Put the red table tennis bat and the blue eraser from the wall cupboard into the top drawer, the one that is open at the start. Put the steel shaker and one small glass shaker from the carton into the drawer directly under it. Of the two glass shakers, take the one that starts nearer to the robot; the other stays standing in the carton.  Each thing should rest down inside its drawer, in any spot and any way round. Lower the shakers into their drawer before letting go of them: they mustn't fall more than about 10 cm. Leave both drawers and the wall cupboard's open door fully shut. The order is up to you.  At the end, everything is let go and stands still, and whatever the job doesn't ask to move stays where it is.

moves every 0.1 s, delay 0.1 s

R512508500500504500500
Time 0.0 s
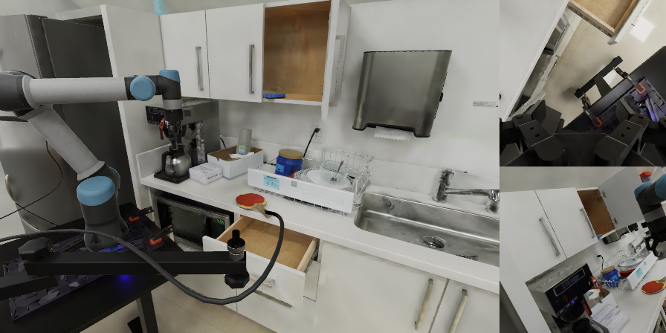C521 R422580515500600500504500400085

R524515500500508500500
R542528500500514500500
R551535499500517501500
R560542499500520501500
R562543499500521501500
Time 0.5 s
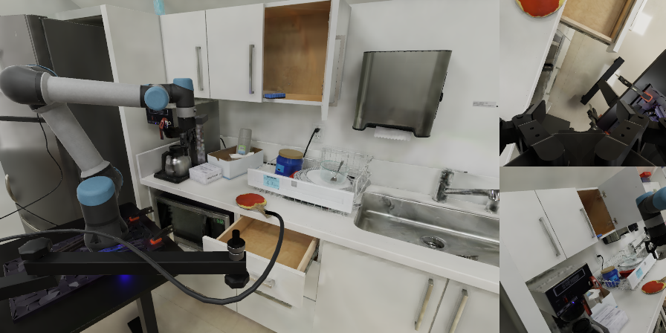C521 R441591515500600500483500401085

R564544499500522501500
R564544499500522501500
R564544499500522501500
R564543499500522500500
R565543499500522500500
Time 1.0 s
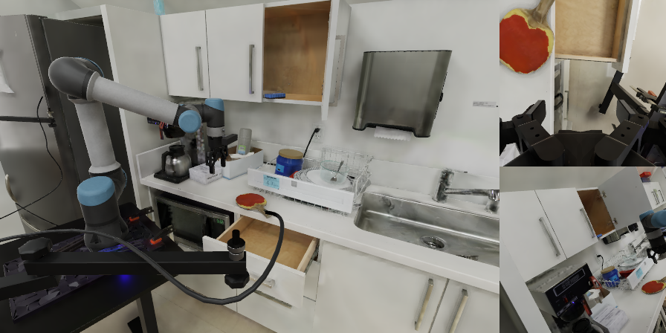C521 R471611513500600500450500413085

R565543499500522500500
R565544499500522501500
R564544499500522501500
R563543499500521501500
R561542499500521500500
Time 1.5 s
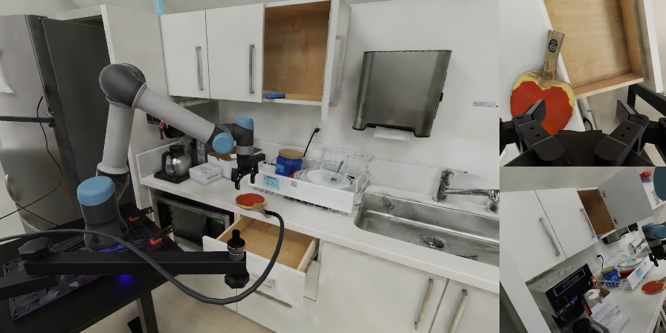C521 R501630512500600500424500435085

R552535498500518500500
R543530498500515501500
R523517499500508501500
R508509499500503501500
R498502499
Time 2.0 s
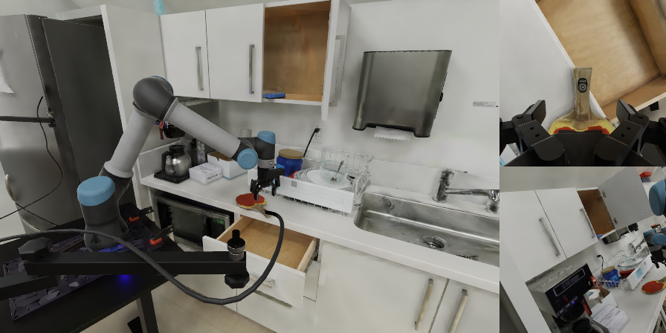C521 R518640511500600500413500451085

R498502499
R498502499
R498502499
R499501500
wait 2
R499513501500501500480
R498525503500501500480
R497535504500501500482
R498535503
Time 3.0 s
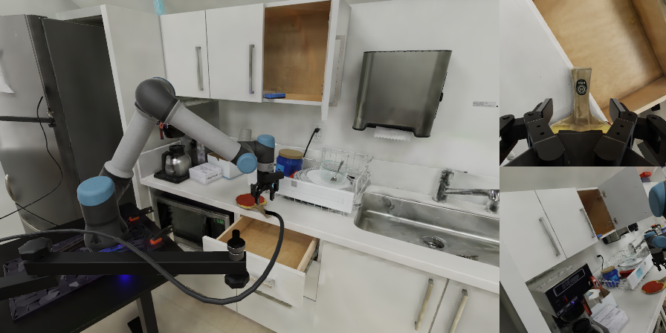C521 R517648511500600500413500452065

R498531502
R499526501
R499515501
R500507501
hold
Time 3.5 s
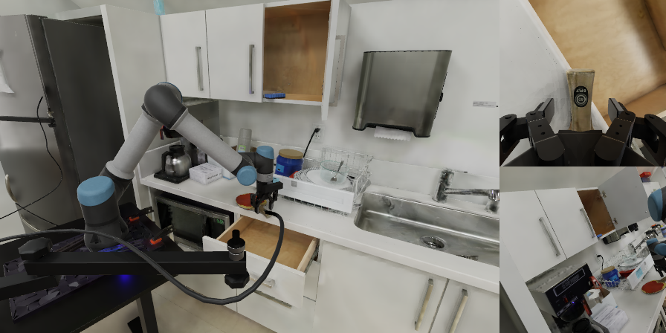C521 R517657512500600500412500452065

hold
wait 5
R500499500500501500460
R500499500500501500460
R500499500500500500460
R500499500500500500460
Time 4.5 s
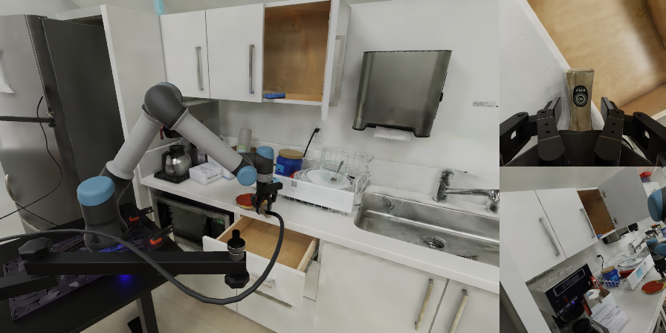C521 R517657512500600500412500452042

R500499500500500500464
R500499500500500500464
R499486495500500500464
R497472491
R498459474500496500490
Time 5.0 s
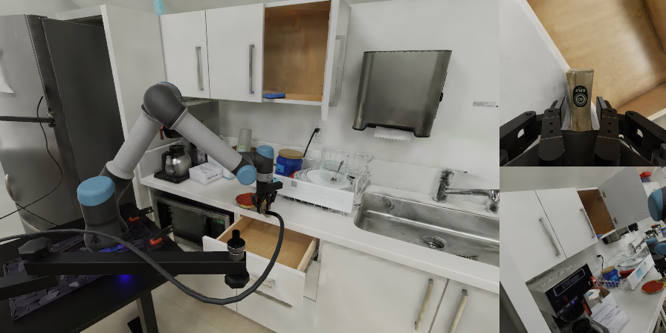C521 R517653511499600500412500453036

R499457461500491500490
R506468441500485500490
R511481432500481500490
R515501427500479500490
R514512429500479500490
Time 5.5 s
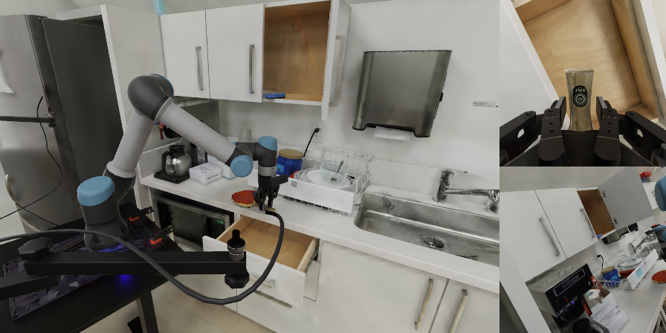C521 R519641486500600500425500433036

R510539450500486500490
R505559470500492500490
R500576490
R498577495
R498576499
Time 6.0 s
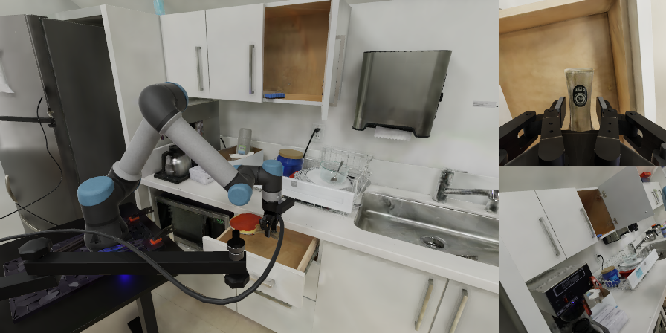C521 R522666472500600500435500424037

R498574499
R497563499
R498552499
R499537499
R500530499
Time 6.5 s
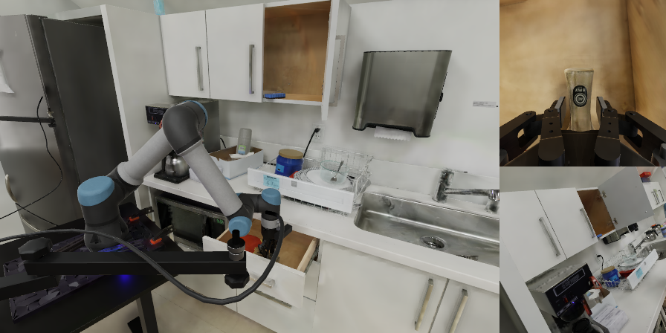C521 R521693472500600500435500424037

R499516499
R500507499
hold
hold
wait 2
R499500499500500500523
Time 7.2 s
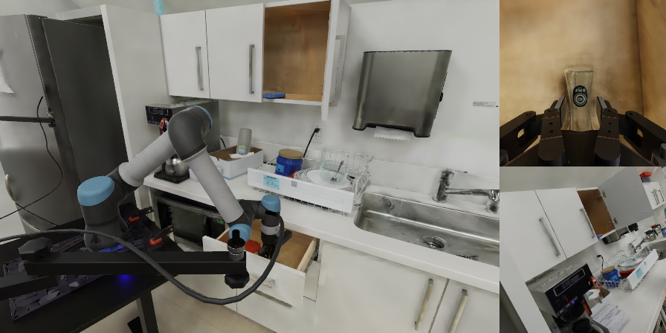C521 R521697472500600500435500424037

R499500499500500500523
R499500499500500500523
R500500500500500500517
R500500500500500500505
hold
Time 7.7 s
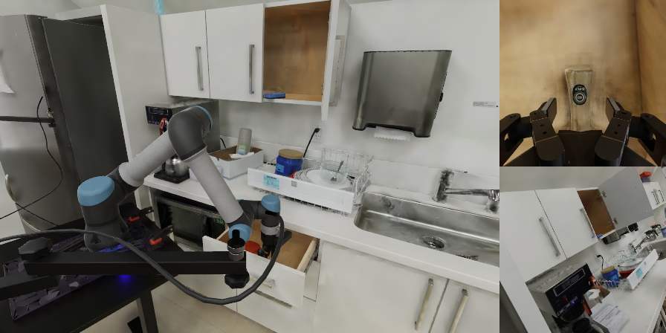C521 R521697472500600500435500424060

hold
R500486500
R500472500
R500450500
R500439500
R500428503500498499500
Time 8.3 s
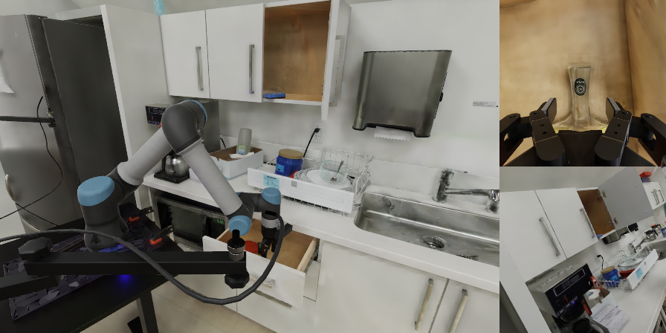C521 R521682472500600500435500424060

R500425505500497498500
R499424511501494497515
R498425516502492496515
R498427523503488493514
R499427527503486492500
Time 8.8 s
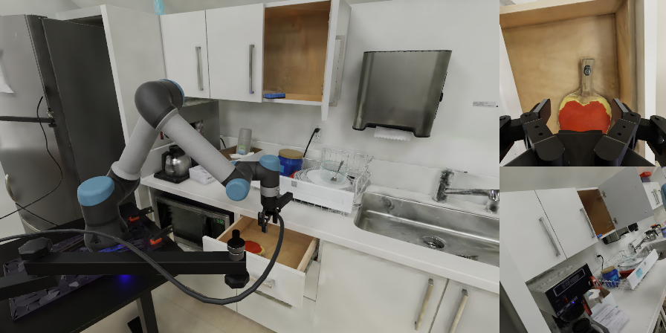C521 R521648477505600502443505418075

R498430534504483490500
R498431538505481489500
R497434542505479487500
R497435543505478487500
R496436545505477487500
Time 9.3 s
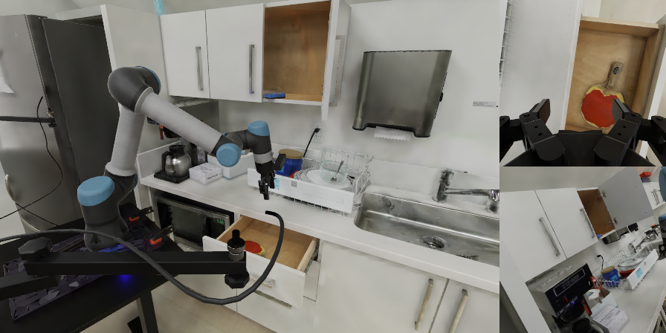C521 R521617494521597513473518406075

R497435545506476487500
R497435545505477486500
R497435545505477486500
R497434545505477486500
R497434545506477487500
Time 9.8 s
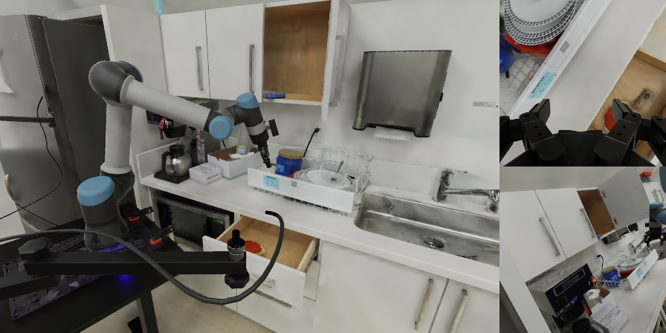C521 R521588514533589530514527405075

R497434545506477486500
R497434545506477486500
R497434545505477486500
R496434545505477487500
R498436547505478487500
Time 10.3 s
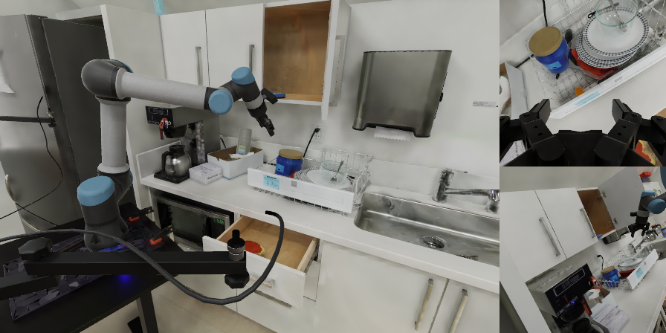C521 R520559535537578550553527419075

R501438550505479488500
R506444554504482489500
R509449557504484491500
R515456561503487492500
R518460563503488494500
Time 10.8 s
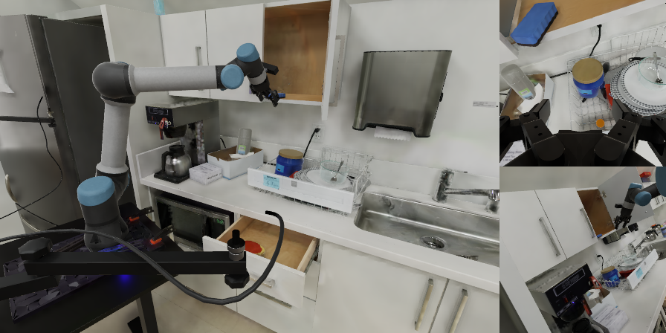C521 R524533559533568565577521440075

R523468564502492496500
R525474564501494497500
R525483556500497498500
R522488548
R513496527
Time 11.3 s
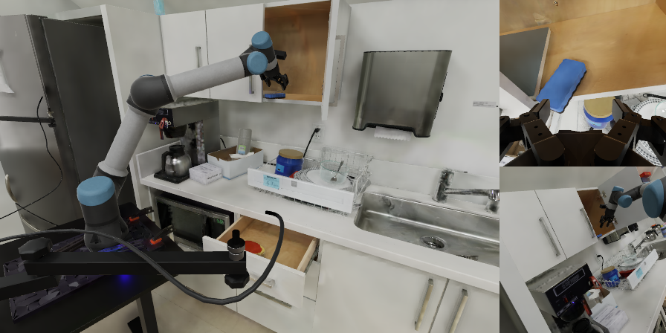C521 R536522585531566569583517447075

R505500512
hold
hold
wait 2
R502501504500504501500
R505504508500508502500
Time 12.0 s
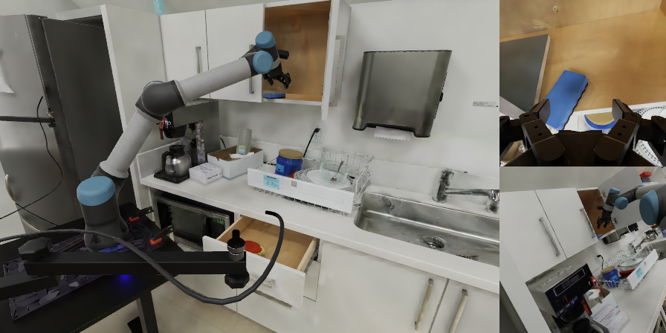C521 R538522588531566568583517446075

R510508515500514504500
R513510518500517504500
R516513523500521505500
R518514524500523505500
R515515524500522505500
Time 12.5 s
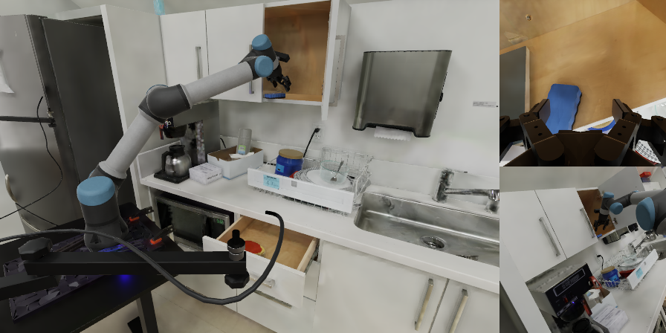C521 R544526596544569558563522425075

R512514522499519504500
R502514520497512502500
R495514518495507501500
R488513514495502500500
R487511511495500499500
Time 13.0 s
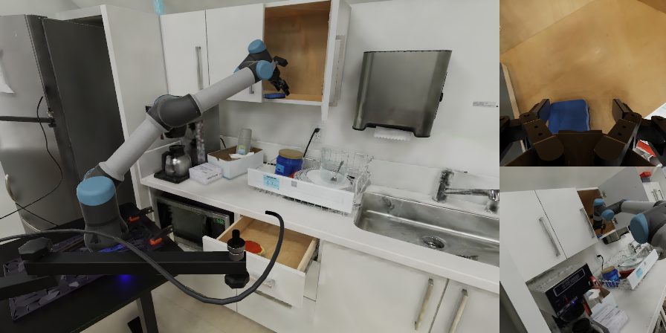C521 R545532605552572545547520414075

R492506506497500499500
R496501503
hold
hold
hold
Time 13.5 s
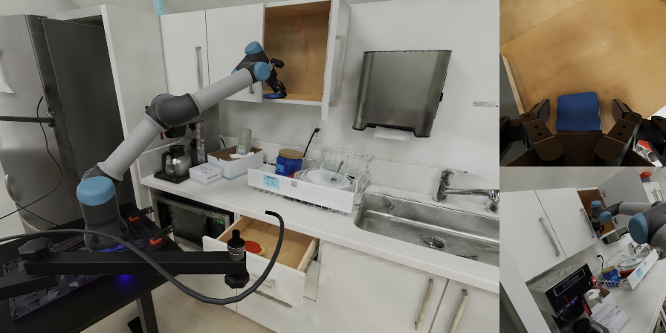C521 R543533606553573543547517413075

hold
R500500500500500500460
R500499500500500500460
R500499500500500500460
R500500500500500500460
R500502500500500500460
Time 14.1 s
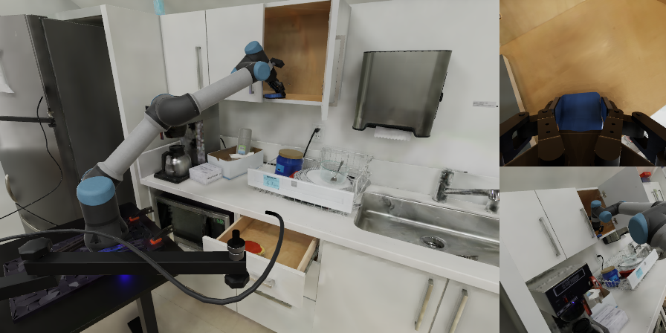C521 R543533606553573543547517413047

R500501500500500500460
R500501500500500500460
hold
hold
hold
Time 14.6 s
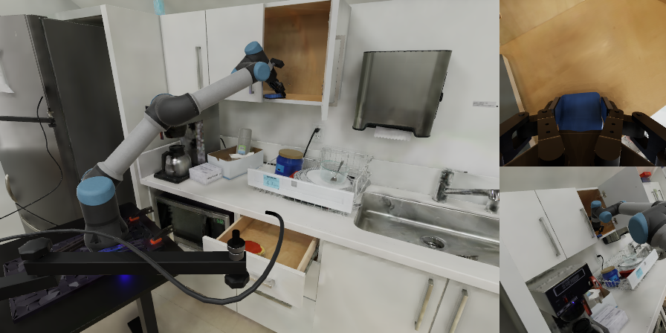C521 R543533606553573543547517413047

hold
R502490490
R504480480
R500480458
R493485443
R485490428
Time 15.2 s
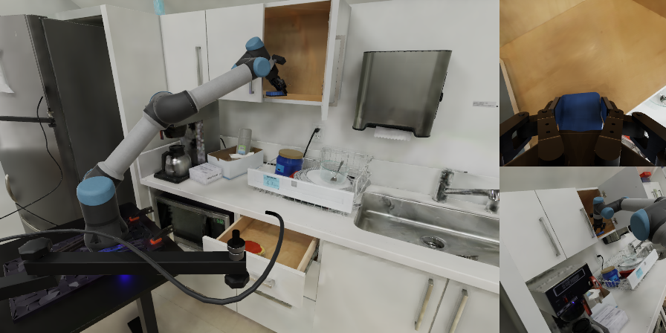C521 R542529594552574543547518413047

R484491425
R485501423500499499490
R487507424500498499490
R491521428499496499490
R495531432498495498490
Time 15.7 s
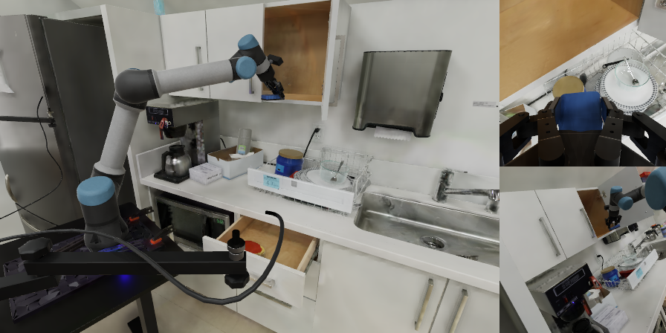C521 R535532560551574544548517414047

R501545441497494498490
R504552446497494498490
R506556451497493499490
R506557451497492498490
R507557452497492498490
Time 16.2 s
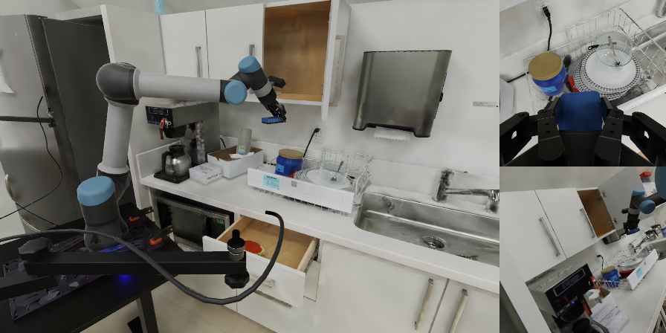C521 R535557535547576545557512419047

R507558452497493498490
R507558452497493498490
R507560452497493498490
R507560451497492499490
R507561451497493499490
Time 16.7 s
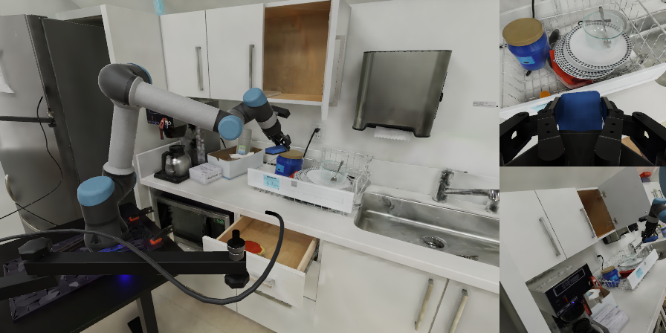C521 R537585513544577547567507426047

R507561451497492499490
R507562452497493498490
R508563454497493499490
R507564455497493499490
R507566459498493499490
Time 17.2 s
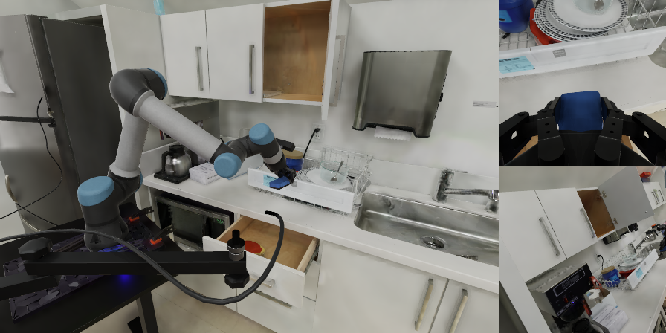C521 R539614491539579548575503434047

R506569462498494499490
R506572471498495499490
R505575476498496499490
R505576488
R505577496
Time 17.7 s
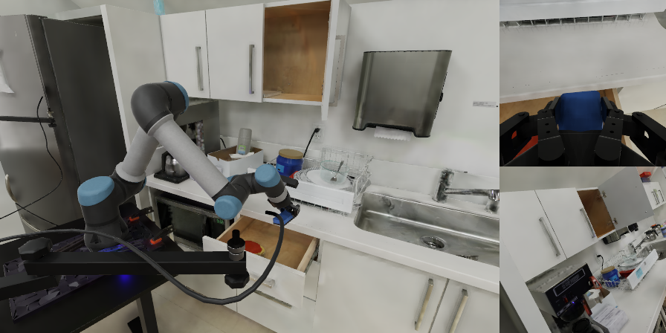C521 R541647479537580548579500439047

R508576511
R511574519
R514569525
R514565524
R512551520
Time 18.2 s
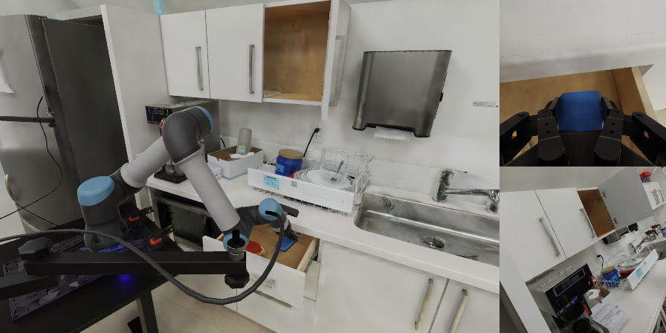C521 R546680486536580548580500439047

R510541516
R508528512
R507525510
R504513505
R503506502
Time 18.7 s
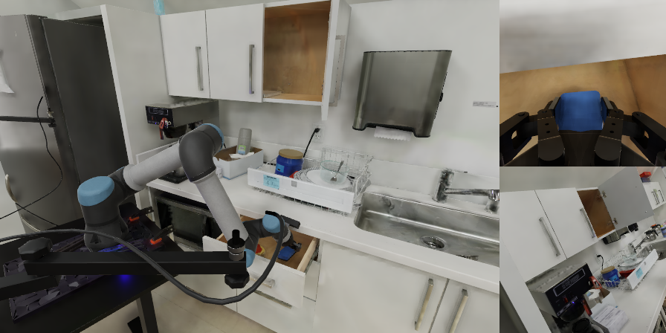C521 R549694492536580548580501439047

R502499500
R502499500
R502499499
R502499499
hold
R501499500500500500518
R501499500500500500518
R500499500500500500518
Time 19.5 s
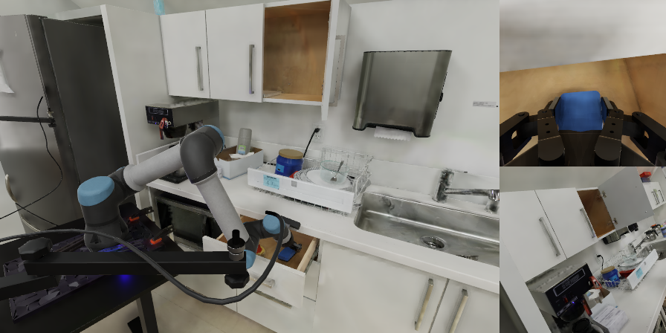C521 R549694492536580548580500439053

R500499500500500500512
hold
hold
hold
R498486495
R495474489
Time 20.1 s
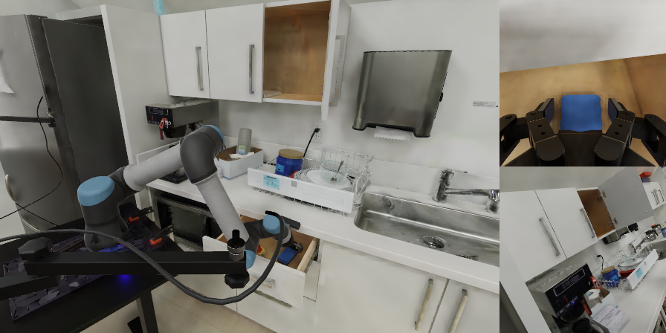C521 R549693492536580548580500439065

R491454481
R488445477501501501500
R484436470504506505475
R481436465508511509475
R480443459512517513477
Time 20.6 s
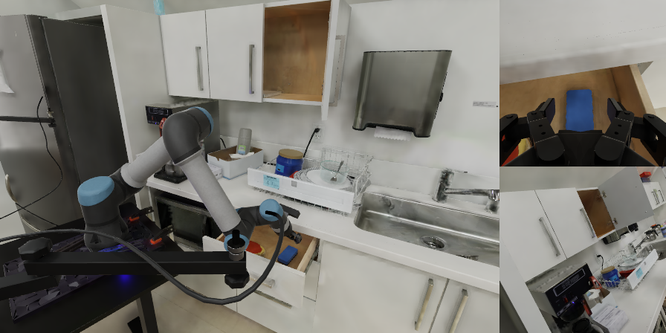C521 R543669480535579550575508434048

R481451457514519516492
R483466455514521517500
R485474455514520517500
R488487453514521517500
R490492452515521517500
